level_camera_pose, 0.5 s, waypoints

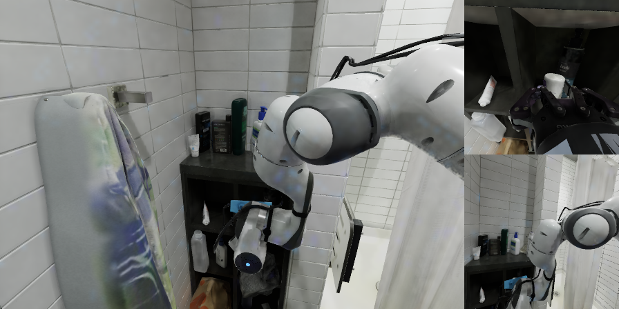R 98 561 770, 17 22 96, 99 -4 -16, 47. Camera 663, 0 38 92, 100 0 0
R525640443517522596599496484047

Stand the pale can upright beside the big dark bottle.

R524641443514523596599497487008
